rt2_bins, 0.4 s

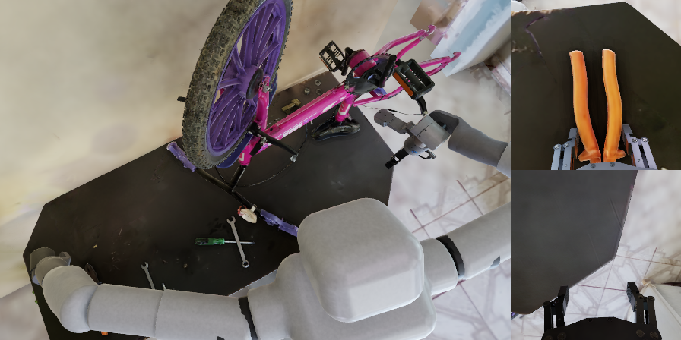R 317 -360 82, 11 -4 -99, 46 -88 9, 72. L 157 663 22, -40 -8 -91, -18 98 0, 55. Camera 36 151 1221, 31 -5 -95, -28 -96 -3

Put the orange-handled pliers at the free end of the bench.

0 128 128 128 128 128 128 1 128 128 125 128 128 129 13
